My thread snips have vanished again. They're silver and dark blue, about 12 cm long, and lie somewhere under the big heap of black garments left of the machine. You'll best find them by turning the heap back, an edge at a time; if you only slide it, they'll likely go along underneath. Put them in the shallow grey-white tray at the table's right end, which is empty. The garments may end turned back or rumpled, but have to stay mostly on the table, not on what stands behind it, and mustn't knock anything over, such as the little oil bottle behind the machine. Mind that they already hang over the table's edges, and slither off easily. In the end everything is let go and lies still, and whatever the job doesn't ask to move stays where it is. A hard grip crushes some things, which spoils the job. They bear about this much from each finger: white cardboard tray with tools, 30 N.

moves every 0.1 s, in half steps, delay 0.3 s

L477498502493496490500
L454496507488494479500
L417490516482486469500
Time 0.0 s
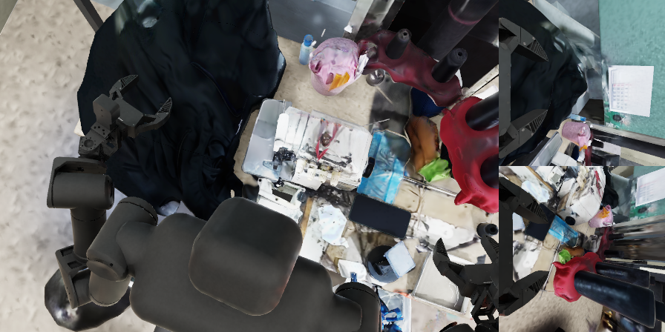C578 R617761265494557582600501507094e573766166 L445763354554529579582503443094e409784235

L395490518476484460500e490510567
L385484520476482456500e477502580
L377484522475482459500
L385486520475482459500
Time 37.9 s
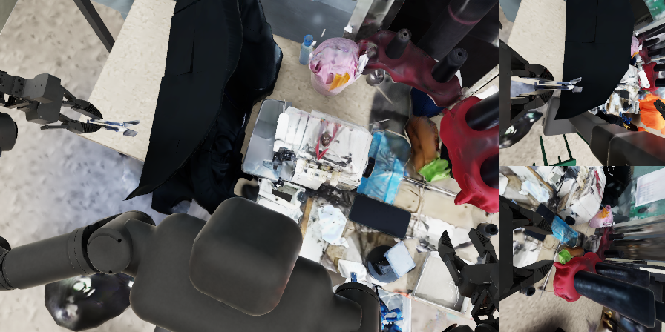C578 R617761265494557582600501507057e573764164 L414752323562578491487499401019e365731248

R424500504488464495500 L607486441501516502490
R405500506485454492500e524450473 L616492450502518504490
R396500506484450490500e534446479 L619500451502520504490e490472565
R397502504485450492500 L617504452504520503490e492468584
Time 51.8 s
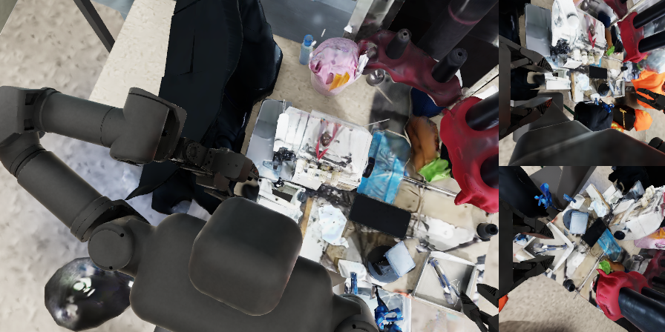C578 R628776231478583552592500538037e572733147 L501761287558579479467500406055e388708311

done
